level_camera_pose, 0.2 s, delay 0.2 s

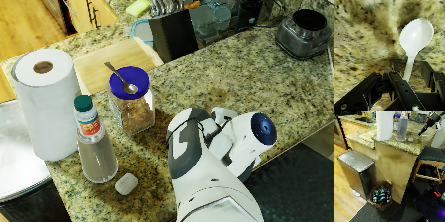R 85 821 496, -35 87 35, -73 -2 -68, 37. Camera 839, 1 78 63, 100 -2 0
R521705374465587535427498432037

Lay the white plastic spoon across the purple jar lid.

R521705375465586536427500432037
